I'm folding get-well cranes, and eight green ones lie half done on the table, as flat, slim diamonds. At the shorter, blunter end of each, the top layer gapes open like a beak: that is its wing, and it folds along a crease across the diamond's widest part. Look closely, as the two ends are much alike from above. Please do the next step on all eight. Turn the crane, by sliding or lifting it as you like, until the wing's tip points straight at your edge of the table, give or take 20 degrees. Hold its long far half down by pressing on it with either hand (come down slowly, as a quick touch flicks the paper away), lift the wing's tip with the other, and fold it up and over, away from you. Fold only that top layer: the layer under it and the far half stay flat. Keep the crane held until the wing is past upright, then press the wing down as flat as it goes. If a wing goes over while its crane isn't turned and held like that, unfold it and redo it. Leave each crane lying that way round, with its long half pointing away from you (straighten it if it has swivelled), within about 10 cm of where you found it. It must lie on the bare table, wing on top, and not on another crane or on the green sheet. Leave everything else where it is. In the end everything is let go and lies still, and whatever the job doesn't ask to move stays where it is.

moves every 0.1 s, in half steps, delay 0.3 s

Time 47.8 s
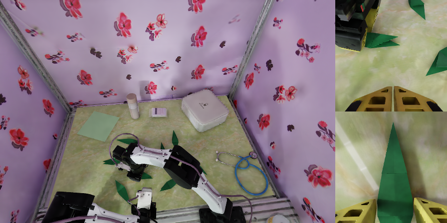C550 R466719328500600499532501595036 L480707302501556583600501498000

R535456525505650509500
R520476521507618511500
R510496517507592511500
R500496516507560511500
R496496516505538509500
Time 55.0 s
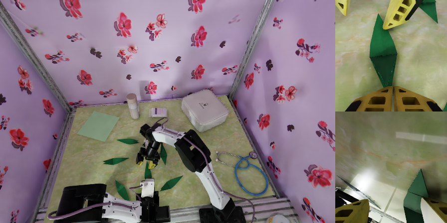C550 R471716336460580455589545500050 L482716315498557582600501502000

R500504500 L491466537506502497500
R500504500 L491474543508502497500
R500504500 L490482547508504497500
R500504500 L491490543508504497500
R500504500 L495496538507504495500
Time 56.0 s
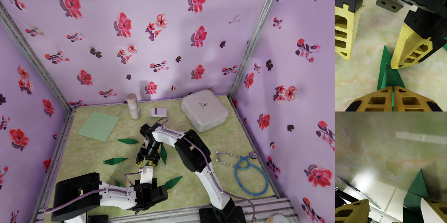C550 R471716336460580455589545500050 L479713330497553585600503502000

R500504500 L492512497
R501492504 L490510497
R505478507502500502500 L491510495
R516464520500500500500 L489512495
R528450532498500498500 L490510497
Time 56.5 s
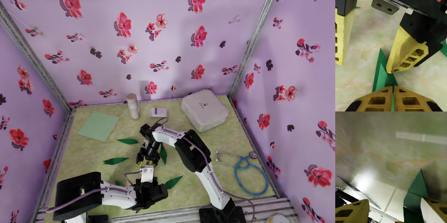C550 R471716336460580455589545500050 L480714331499552585600501501000

R531438540499508490500 L496508498
R533436540500516484500 L500508498498502500500
R552430535500532468500 L500510500496502500500
R567424529502546456500 L498512500494500499500
R588428503504556450500 L498512500494500499500
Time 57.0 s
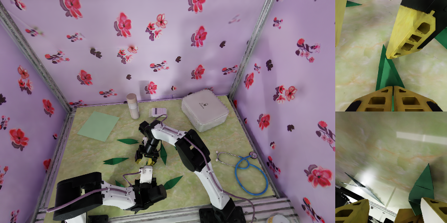C550 R470711339460580455589545501050 L479715331499553585600501500000

R605424483510562451500 L498512498494500499500
R598454474513554461500 L497510496
R577494481514544471500 L495508495
R544510504514530484500 L495506495
R524506515513520492500 L495506495
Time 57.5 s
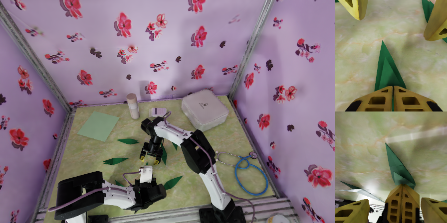C550 R480705337471588462595522480050 L479717331500555583600501500000

R509482523514512498500 L495508495
R507474521514508500500 L495508495
R512474516510508499500 L495506495
R512472514510506499500 L495506495
R513472512508506501500 L495506495
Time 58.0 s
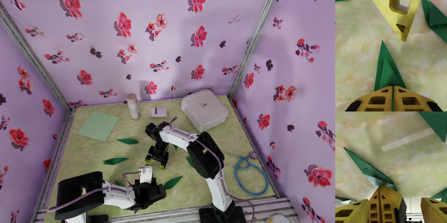C550 R486708334476591468594513467050 L479717331500555584600500500000

R511476509508504501500 L495506495
R509488505 L495506495
R506500501 L495506495
R506506501 L495506495
R504506500 L493506495
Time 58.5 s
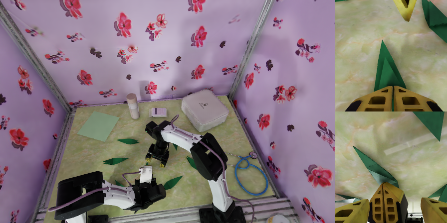C550 R487705335474593473593516466050 L479717331500555584600500500000

R502506498 L495506495
R502506498 L495506495
R502504500 L495506495
R502504500 L495506495
L495506495
L495506495
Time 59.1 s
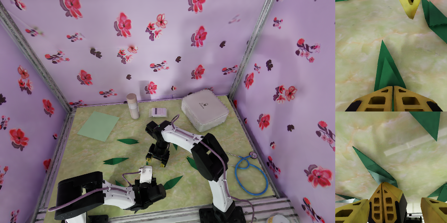C550 R487705336475593473593515466050 L479717331500555584600500500000

L495506495
L495506495
L495506495
L494506497
L496506498
L497506496
R514490502499506496508 L502488498499500496500
R530476506501512492508 L508470501501500490500
R558468503504528480505 L512442501502502486500
R583460498509542473500 L516416502504502482500
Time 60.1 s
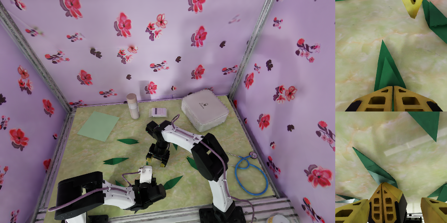C550 R488705336475593473593515466051 L478717331500555584600499500000

R587460481516552470500 L526418489506500485500
R582466470520558468500 L534436474505500489500
R563484451522560469500 L555454430504500497500
R546502441526562471500 L574454394506500499500
R521516432529558475500 L580458375508498503500
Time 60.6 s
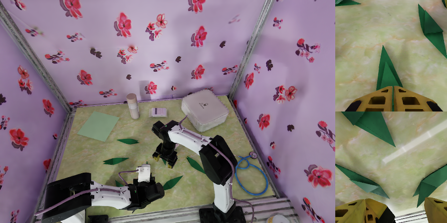C550 R499702334482596479586504448057 L478712329503557582600496500000

R503522432531556482500 L565466371507494509500
R491524457529548492500 L540472388509490511500
R487524476527540497500 L530468403511490511500
R484512500522528503500 L516466436511490509500
R482498512517518506500 L509466459511492507500
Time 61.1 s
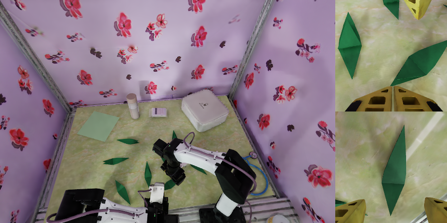C550 R509706317499600491566494425057 L496710304508560580600496493000

R482488516515510508500 L498468486511494505500
R484486512513504506500 L497472496509496505500
R489486509511502505500 L500474500508500503500
R489486507509500505500 L508474499508502503500
R489488505507498505500 L512474498508504501500
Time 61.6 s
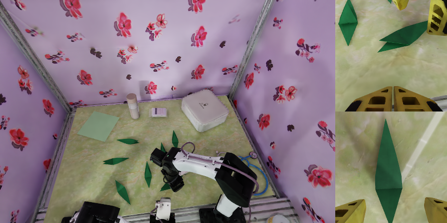C550 R508710314501600497554497416057 L500709292502559581600500498000

R494492503506498503500 L512474498508504501500
R496496501 L510478499506504501500
R498498502 L506484503506504501500
L503490504506502501500
L501494504
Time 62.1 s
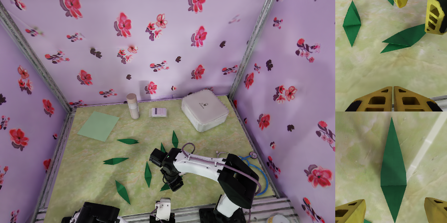C550 R507708315499600501554501416057 L500708292501559581600500499000

L502496502
hold
hold
hold
hold
